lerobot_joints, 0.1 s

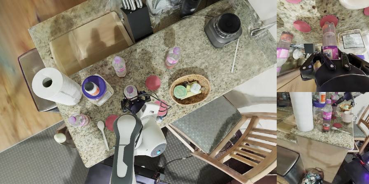R joints 0 -2 13 -130 85 157 -103, 625 159 139, 61 51 -61, -64 77 0, 59. Camera 487 80 1079, 16 5 -99, 28 -96 0
{"j1.pos": -0.2, "j2.pos": -2.0, "j3.pos": 12.7, "j4.pos": -130.1, "j5.pos": 85.3, "j6.pos": 157.5, "j7.pos": -103.4, "grip.pos": 68}

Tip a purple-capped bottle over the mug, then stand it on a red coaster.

{"j1.pos": -0.3, "j2.pos": -1.2, "j3.pos": 12.8, "j4.pos": -129.9, "j5.pos": 85.3, "j6.pos": 157.7, "j7.pos": -103.9, "grip.pos": 22}
